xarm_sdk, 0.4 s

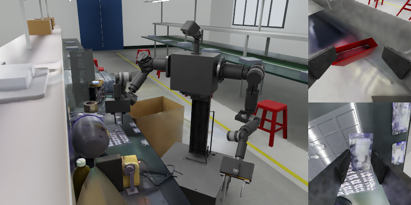R 453 -369 62, -2 -2 -100, -57 82 0, 36. L 570 400 -100, 75 1 -66, 0 -100 -1, 86. Base. Head -43 49. Camera 1619 537 730, -82 -45 -34, -48 88 0
right.set_servo_cartesian([453.4, -368.6, 62.3, 180.0, -1.6, -145.5])
right.set_gripper_position(353)
left.set_servo_cartesian([569.5, 400.1, -100.2, -179.1, -48.6, -0.6])
left.set_gripper_position(850)
base.move(0.0, 0.0, 0.0)
head.move(-42.9, 48.7)

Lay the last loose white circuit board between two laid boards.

right.set_servo_cartesian([458.2, -255.4, 62.1, 179.9, -2.4, -136.0])
right.set_gripper_position(242)
left.set_servo_cartesian([569.5, 400.2, -100.3, -179.3, -48.7, -0.4])
head.move(-42.9, 48.6)
